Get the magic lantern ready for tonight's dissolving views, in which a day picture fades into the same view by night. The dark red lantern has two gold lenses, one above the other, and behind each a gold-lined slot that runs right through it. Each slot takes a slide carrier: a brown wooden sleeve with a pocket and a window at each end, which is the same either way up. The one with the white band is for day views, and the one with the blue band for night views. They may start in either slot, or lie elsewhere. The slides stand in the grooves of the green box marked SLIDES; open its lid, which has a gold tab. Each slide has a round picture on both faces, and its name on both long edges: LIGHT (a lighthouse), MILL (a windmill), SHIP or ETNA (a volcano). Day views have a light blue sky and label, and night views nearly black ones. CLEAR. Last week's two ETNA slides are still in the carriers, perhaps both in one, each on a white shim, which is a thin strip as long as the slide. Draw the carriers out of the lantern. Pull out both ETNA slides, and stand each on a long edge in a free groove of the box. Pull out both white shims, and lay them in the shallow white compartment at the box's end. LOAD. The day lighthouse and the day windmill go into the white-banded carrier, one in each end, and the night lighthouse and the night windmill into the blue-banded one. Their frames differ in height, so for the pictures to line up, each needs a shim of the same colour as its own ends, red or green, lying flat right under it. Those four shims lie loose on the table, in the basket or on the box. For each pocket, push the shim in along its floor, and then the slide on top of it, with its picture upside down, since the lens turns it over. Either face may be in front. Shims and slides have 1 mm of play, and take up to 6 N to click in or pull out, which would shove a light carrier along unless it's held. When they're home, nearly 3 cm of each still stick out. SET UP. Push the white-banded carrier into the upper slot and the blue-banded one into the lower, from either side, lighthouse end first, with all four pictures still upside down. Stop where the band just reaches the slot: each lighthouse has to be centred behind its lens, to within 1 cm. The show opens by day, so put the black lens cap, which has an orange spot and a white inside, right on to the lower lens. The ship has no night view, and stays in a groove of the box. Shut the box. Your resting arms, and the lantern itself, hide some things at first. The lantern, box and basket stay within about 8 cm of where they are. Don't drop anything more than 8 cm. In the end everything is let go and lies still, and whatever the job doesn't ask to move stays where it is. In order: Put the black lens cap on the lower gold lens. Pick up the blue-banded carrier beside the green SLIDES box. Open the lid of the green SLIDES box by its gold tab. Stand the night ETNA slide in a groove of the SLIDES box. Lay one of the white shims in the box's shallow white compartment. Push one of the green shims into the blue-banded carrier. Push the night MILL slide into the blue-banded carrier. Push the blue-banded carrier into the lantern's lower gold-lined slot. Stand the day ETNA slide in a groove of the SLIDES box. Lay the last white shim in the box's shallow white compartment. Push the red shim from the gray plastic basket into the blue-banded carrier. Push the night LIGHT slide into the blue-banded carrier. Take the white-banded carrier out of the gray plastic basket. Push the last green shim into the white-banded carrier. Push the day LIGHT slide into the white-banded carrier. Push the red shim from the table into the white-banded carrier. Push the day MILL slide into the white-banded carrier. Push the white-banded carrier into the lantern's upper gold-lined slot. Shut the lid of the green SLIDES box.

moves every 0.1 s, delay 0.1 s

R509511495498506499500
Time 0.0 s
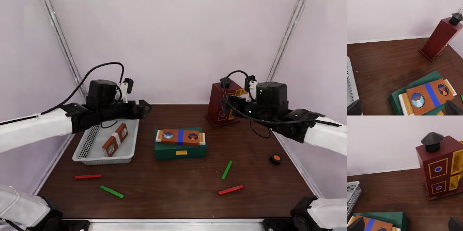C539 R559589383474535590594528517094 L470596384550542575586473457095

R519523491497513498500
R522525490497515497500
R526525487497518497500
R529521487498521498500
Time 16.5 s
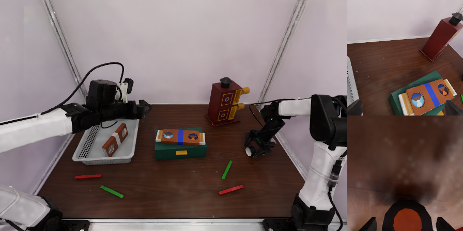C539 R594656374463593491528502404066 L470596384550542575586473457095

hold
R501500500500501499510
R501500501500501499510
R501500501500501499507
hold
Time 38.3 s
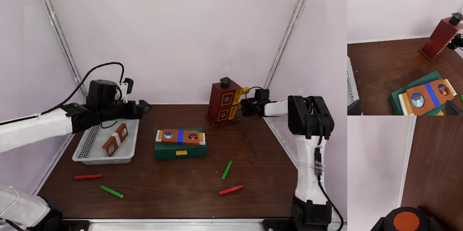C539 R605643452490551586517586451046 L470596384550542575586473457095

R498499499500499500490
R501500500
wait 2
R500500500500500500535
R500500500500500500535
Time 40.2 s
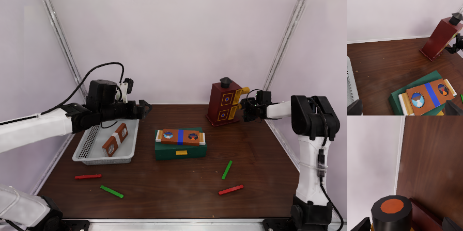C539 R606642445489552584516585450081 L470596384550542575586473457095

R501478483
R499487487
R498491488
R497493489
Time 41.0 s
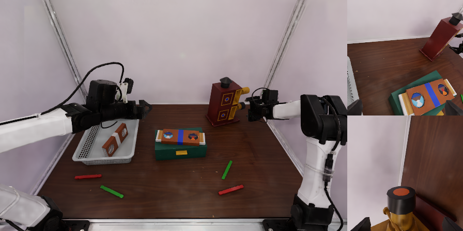C539 R608637439490551585517585451081 L470596384550542575586473457095

R497491491
R495494493
R495497493
R495497493
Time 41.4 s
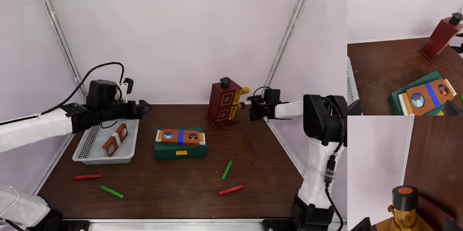C539 R609636438491551586517586451081 L470596384550542575586473457095

R495496495
R496496497
R497499498
R498503498
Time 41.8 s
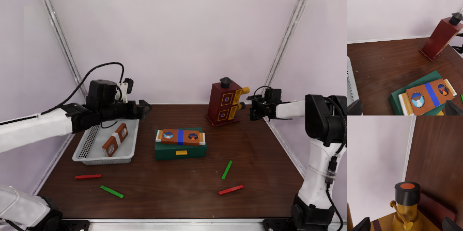C539 R608633437489549586517586453081 L470596384550542575586473457095

R499505498
R500504499
R500503500
hold
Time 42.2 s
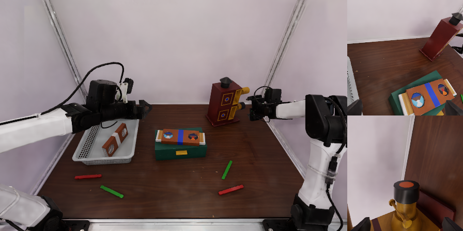C539 R607634437488551585517586451081 L470596384550542575586473457095

hold
hold
R496494488502499498500
R492488475503497497500
R490483468505496497500
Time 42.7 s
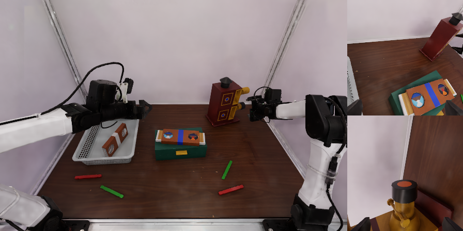C539 R607636433488553584518584449081 L470596384550542575586473457095

R485474469510491494500
R478472472514486491500
R477481478512486492500
R472487480512483490500
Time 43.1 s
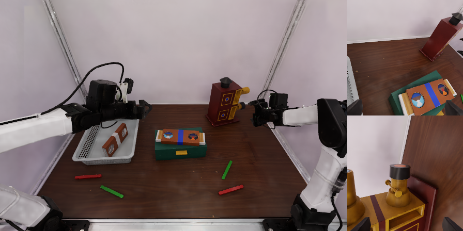C539 R604631421484549586527586456081 L470596384550542575586473457095

R468488481514480489500
R465489477515477487500
R464487475516475486500
R463484476517475486500
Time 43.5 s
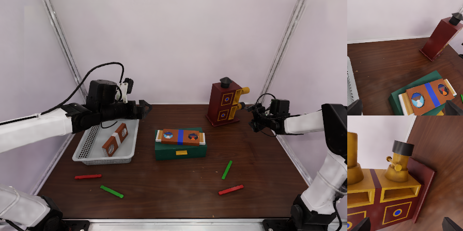C539 R596632413473545585542585469081 L470596384550542575586473457095

R463483475518474486500
R463486474517474486500
R463488473517474486500
R463489474517474486505
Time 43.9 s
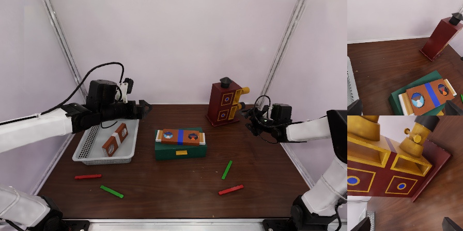C539 R588629405459539582557581491081 L470596384550542575586473457095

R462490473517474486505
R463490474516474486500
R464491474516474486500
R464493476515474486500
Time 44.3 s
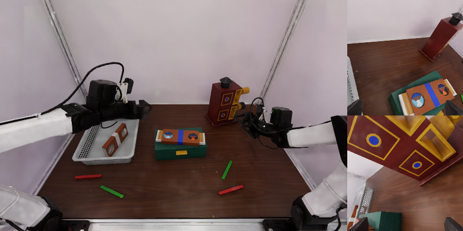C539 R578627397445535576567573515085 L470596384550542575586473457095

R464497475514474486500
R464500476512475486500
R465503476511475486500
R466503477511475486500
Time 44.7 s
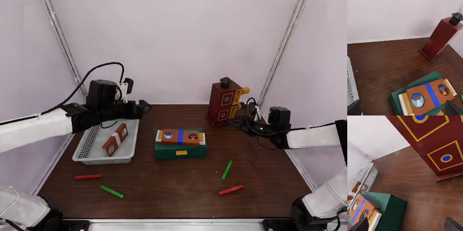C539 R569625391433533566569560540085 L470596384550542575586473457095

R467502480511474486500
R467499483511474486505
R466494487512474487505
R466493490513474487500
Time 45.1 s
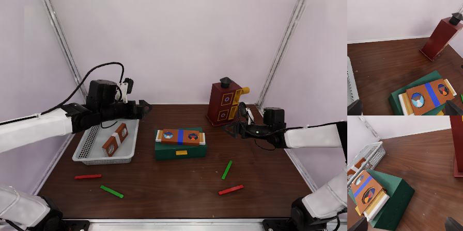C539 R560625386424537553565545561090 L470596384550542575586473457095

R466497489512474487500
R467501490511474486500
R467505489509474486500
R468507489508475486500
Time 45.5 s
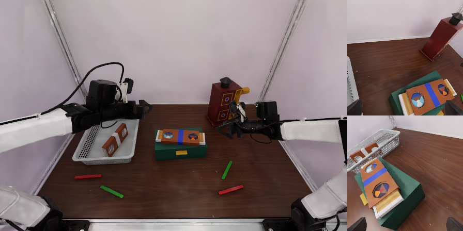C539 R551622384419541541554527580090 L470596384550542575586473457095

R468507488508475486500
R469507488508475486500
R469507488507474486500
R469505491509475486505
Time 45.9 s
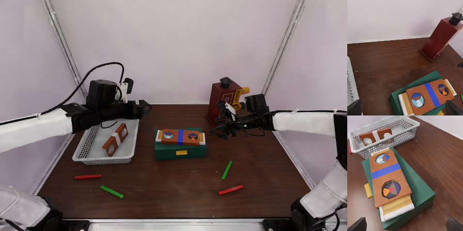C539 R542621382417549527536510593090 L470596384550542575586473457095

R470505493510477487505
R477506494507483490500
R481511495503489492500
R485516497499494494500
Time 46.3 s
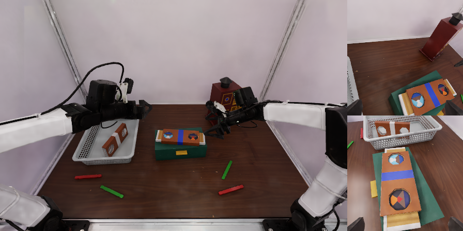C539 R535619381417554517518497598094 L470596384550542575586473457095

R484516499497496496500
R484515501497497497500
R485512502498498497500
R486509503498498498500
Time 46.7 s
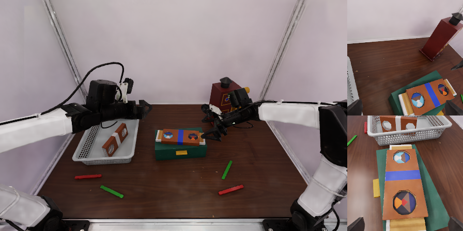C539 R532622379418556513514497599094 L470596384550542575586473457095

R486508503498498498500
R486508504498498498500
R488509503498499498500
R491508502
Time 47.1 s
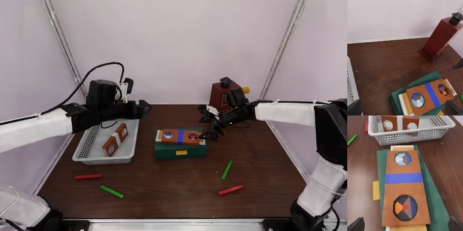C539 R529623380418557512513497599094 L470596384550542575586473457095

R493507503
R494507503
R494507503
R494506503
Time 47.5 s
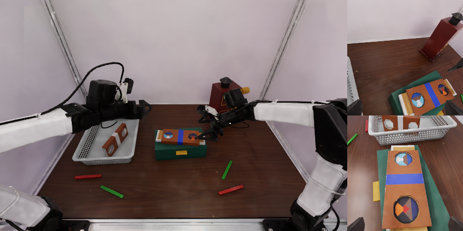C539 R529623380419557512512497599094 L470596384550542575586473457095

R495506502
R497503501
hold
hold
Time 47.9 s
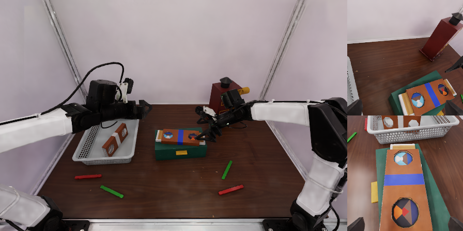C539 R527625380419558511512497599094 L470596384550542575586473457095

hold
hold
hold
R494506502500499501500
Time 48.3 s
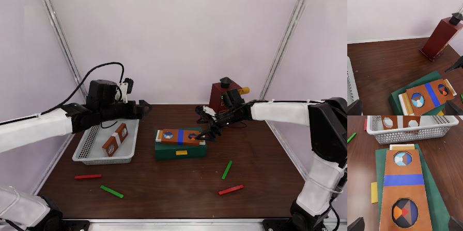C539 R527625380419558511512498599094 L470596384550542575586473457095

R487512504501498501500
R484518503
R484518502501497501500
R489512502
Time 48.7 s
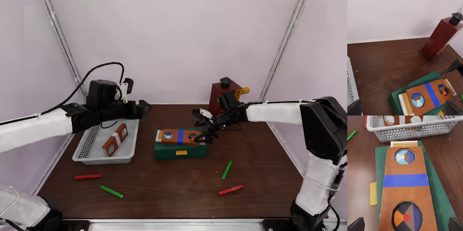C539 R524630380419559508510500600094 L470596384550542575586473457095

R494505503
R497501503
R499499503
R499499502
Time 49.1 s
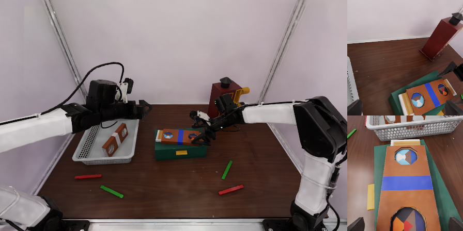C539 R522632380419558508509500600094 L470596384550542575586473457095

R499501502
R498502503
R499507503
R499510502502500501500
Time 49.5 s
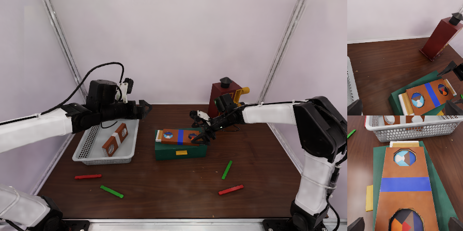C539 R522632381419558508509499600094 L470596384550542575586473457095

R499510501
R500511499
R502514497
R503517496498500499500
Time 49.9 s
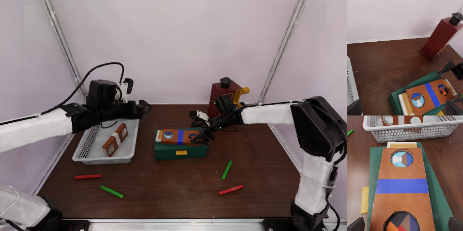C539 R521632382418557510509497600094 L470596384550542575586473457095

R503518495
R503515496
R503511496
R502509496
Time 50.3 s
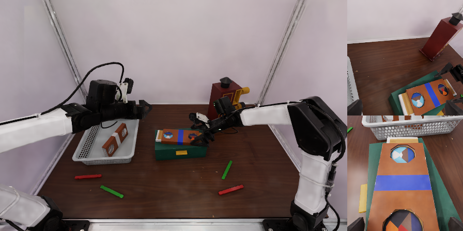C539 R521635382418557509509498600094 L470596384550542575586473457095

R502508496
R503508496
R503509496
R502508496
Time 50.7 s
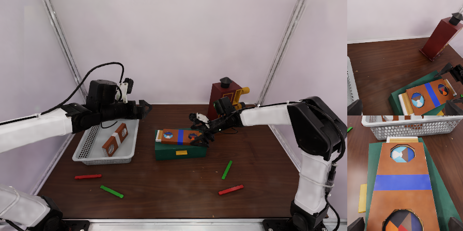C539 R522636381419557509509498600094 L470596384550542575586473457095

R501504498
hold
hold
hold
